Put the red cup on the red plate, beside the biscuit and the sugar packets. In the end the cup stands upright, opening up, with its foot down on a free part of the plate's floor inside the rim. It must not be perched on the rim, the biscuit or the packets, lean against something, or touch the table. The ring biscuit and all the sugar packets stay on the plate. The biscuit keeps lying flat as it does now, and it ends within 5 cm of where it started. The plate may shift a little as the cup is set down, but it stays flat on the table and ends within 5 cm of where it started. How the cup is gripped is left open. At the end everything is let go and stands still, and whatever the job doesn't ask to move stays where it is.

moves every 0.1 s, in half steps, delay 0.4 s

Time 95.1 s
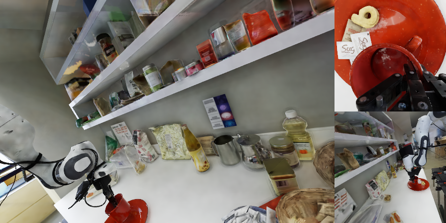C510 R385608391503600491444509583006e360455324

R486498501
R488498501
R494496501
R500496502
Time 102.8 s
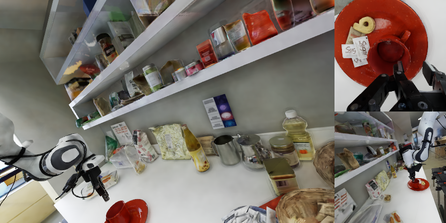C510 R379594393505600492445509583036e353449315

hold
hold
hold
hold
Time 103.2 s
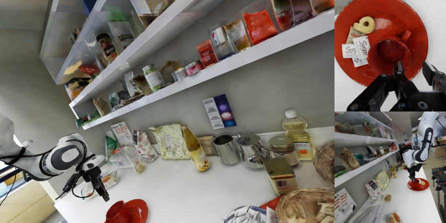C510 R379594393505600492445509583036e353449315

done
